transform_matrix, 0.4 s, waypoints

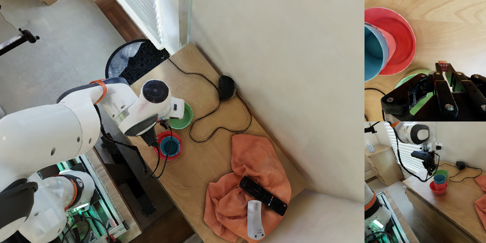R 417 56 81, -9 0 -100, -13 99 1, 14. Camera 408 -140 1065, 9 14 -99, 85 -53 0
matrix: -0.987 -0.131 -0.094 0.417 -0.131 0.991 0.001 0.056 0.093 0.013 -0.996 0.081; gripper: 0.014

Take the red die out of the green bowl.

matrix: -0.989 -0.121 -0.085 0.386 -0.121 0.993 -0.012 0.066 0.086 -0.001 -0.996 0.060; gripper: 0.000
